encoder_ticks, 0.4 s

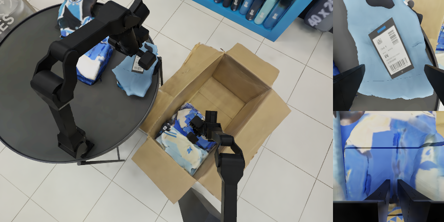R joints 29 173 98 1 -14 -46, 392 -48 -292, 12 34 -93, 97 -23 4, 7. L joints 1 117 99 -69 0 5, 402 317 104, 6 -1 -100, -7 -100 0, 86. Camera 147 0 753, 21 14 -97, 55 -84 0
2380,4011,3164,2054,1890,1521,7,2063,3374,3173,1263,2053,2105,86

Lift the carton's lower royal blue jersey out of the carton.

2380,3790,3026,1982,1888,1520,0,2063,3374,3173,1263,2053,2105,86
